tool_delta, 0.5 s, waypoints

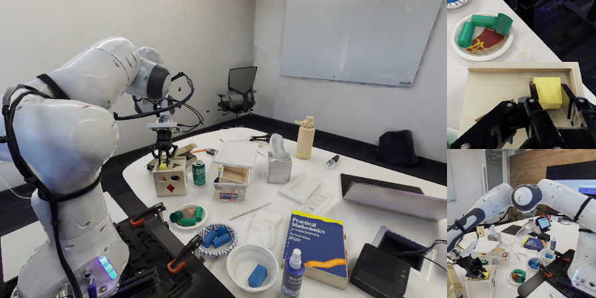R -288 498 881, 6 70 -72, -100 0 -8, 29. Camera 650, -1 43 90, 100 2 0

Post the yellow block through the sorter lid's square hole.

R505500498500501500471
